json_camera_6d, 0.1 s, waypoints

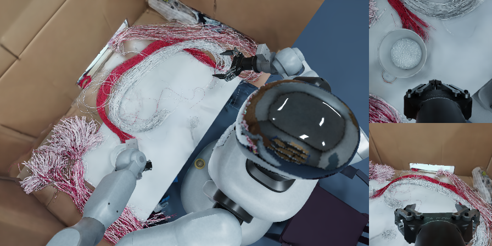R 131 -242 1096, -78 -11 61, 33 -91 25, 101. L -176 204 1171, 2 25 97, 98 -21 4, 3. Camera 1230, -1 -25 -97
{"right": {"position": [0.131, -0.242, 1.096], "rotation": [-0.528, -0.400, -0.749, 0.329, -0.909, 0.254], "gripper": 0.101}, "left": {"position": [-0.176, 0.204, 1.171], "rotation": [-0.208, -0.947, 0.244, 0.978, -0.206, 0.036], "gripper": 0.003}}

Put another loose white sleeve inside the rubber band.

{"right": {"position": [0.131, -0.242, 1.096], "rotation": [-0.528, -0.400, -0.749, 0.329, -0.909, 0.254], "gripper": 0.101}, "left": {"position": [-0.223, 0.246, 1.162], "rotation": [-0.104, -0.961, 0.254, 0.994, -0.104, 0.016], "gripper": 0.000}}
